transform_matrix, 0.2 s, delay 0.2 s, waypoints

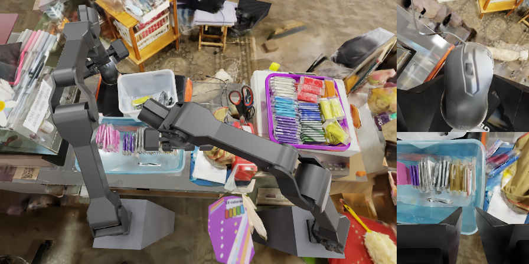R 228 141 175, 17 17 -97, 11 -98 -15, 17. L 537 433 134, 31 17 -94, 60 -80 5, 64. Camera 15 80 790, 38 0 -92, 4 -100 2
right matrix: 0.980 0.110 0.166 0.228 0.082 -0.983 0.167 0.141 0.181 -0.150 -0.972 0.175; gripper: 0.017
left matrix: 0.738 0.602 0.306 0.537 0.578 -0.797 0.174 0.433 0.348 0.049 -0.936 0.134; gripper: 0.064

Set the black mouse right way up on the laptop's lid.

right matrix: 0.986 0.096 0.135 0.227 0.082 -0.991 0.108 0.162 0.144 -0.096 -0.985 0.117; gripper: 0.018
left matrix: 0.758 0.598 0.260 0.539 0.588 -0.799 0.123 0.437 0.281 0.059 -0.958 0.073; gripper: 0.058
